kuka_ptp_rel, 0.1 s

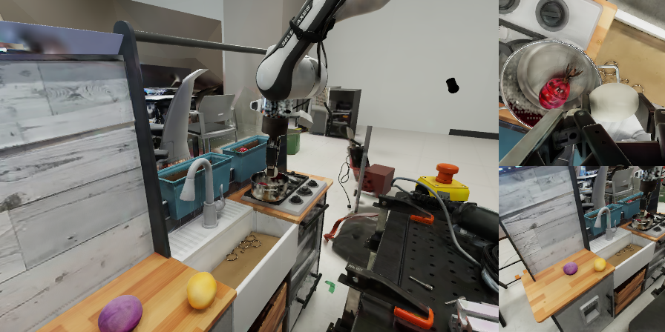R joints -18 53 2 -88 1 144 -44, 678 -190 259, 4 3 -100, -44 90 0, 48. Camera 299 455 542, 55 -76 -34, -81 -58 0

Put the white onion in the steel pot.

PTP_REL {A1 -0.48, A2 0.41, A3 0.13, A4 0.73, A5 -0.09, A6 -0.14, A7 -0.73}
GRIP(8.1)
